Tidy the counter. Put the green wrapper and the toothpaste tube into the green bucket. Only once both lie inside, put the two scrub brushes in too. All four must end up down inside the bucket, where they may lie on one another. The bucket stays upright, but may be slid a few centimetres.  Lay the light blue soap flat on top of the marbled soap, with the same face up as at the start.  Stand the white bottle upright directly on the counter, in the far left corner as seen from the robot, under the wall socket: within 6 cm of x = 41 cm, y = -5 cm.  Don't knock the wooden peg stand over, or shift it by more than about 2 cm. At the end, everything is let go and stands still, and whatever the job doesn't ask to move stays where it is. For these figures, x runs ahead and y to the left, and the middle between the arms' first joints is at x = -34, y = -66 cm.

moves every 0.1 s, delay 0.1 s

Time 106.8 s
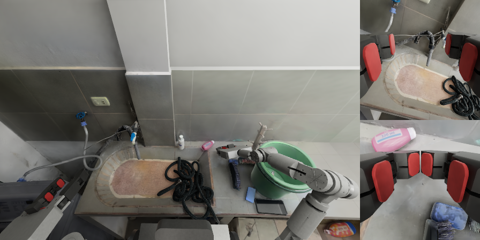C545 R576761427486577563597500522003e618635308 L374671327500536593595471512106e381687186

R500500500500500500505
R500500500500500500505
R500500500500500500505
R500500500500500500505
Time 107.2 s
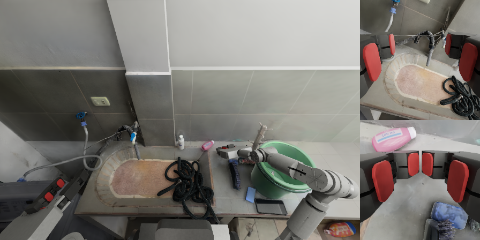C545 R576761427486577563597500522007e618635308 L374671327500536593595471512106e381687186

hold
R500500500500500500505
hold
R500500500500500500505
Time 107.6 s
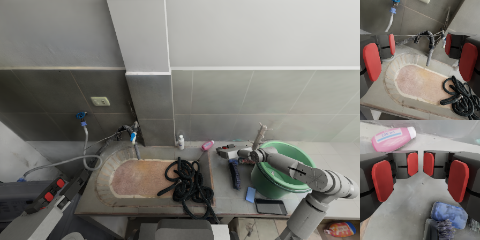C545 R576761427486577563597500522010e618635308 L374671327500536593595471512106e381687186

R500500500500500500505
R500500500500500500505
R500500500500500500505
R500500500500500500505
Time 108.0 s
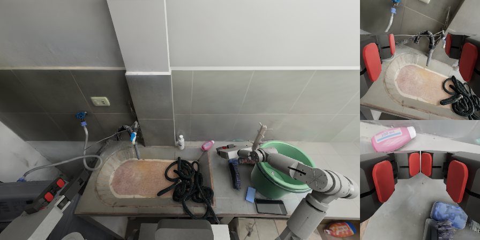C545 R576762427486577563597500522003e618635308 L374671327500536593595471512106e381687186

R500500500500500500505
R500500500500500500505
R500500500500500500505
R500500500500500500505
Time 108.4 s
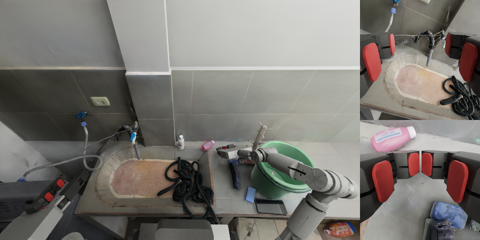C545 R576762427486577562597500522004e618635308 L374671327500536593595471512106e381687186

R500500500500500500505
R500500500500500500505
hold
R500500500500500500505
